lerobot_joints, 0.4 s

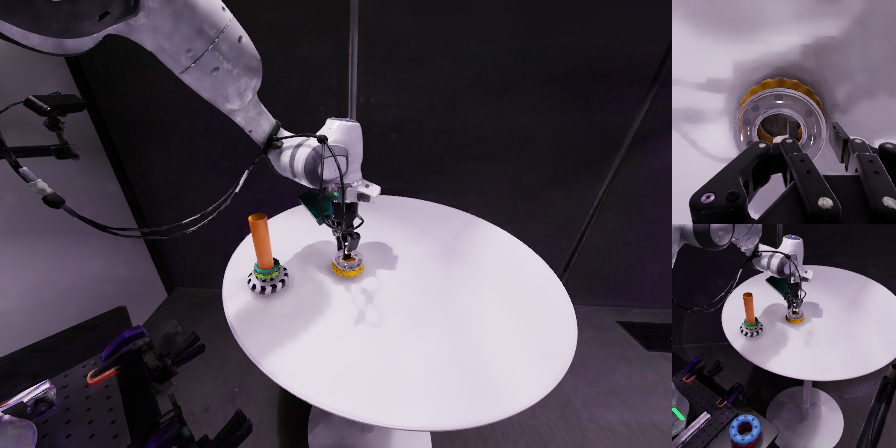R joints 2 42 -3 -97 3 139 18, 677 -4 38, 0 -1 -100, 34 94 0, 31. Camera 254 -418 454, 60 63 -48, 72 -69 -1
{"j1.pos": 2.5, "j2.pos": 41.7, "j3.pos": -3.0, "j4.pos": -96.7, "j5.pos": 3.4, "j6.pos": 138.9, "j7.pos": 18.4, "grip.pos": 38}

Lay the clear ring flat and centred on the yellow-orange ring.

{"j1.pos": 2.6, "j2.pos": 39.3, "j3.pos": -3.1, "j4.pos": -97.8, "j5.pos": 3.3, "j6.pos": 137.5, "j7.pos": 18.5, "grip.pos": 55}
